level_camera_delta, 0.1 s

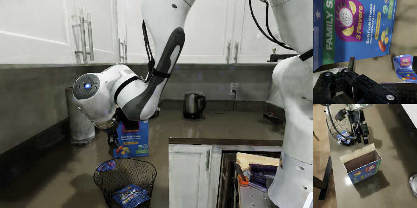R -162 286 677, 4 67 74, 20 72 -66, 88. Camera 447, 0 23 97, 100 0 0

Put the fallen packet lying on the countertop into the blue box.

R459548519491484459499
